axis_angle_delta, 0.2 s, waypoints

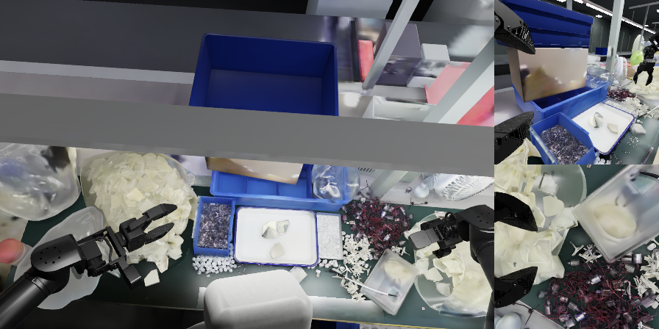R 403 -599 80, 5 -12 -99, 93 37 0, 61. L 375 225 279, 58 -74 -32, -25 22 -94, 92. Camera 72 14 1265, 44 2 -90, 7 -100 1

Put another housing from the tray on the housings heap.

right position: 0.3 0.2 1.3; rotation: 0.29 -0.96 0.04 0.6; gripper: 6.1
left rotation: -0.53 0.81 -0.25 0.1
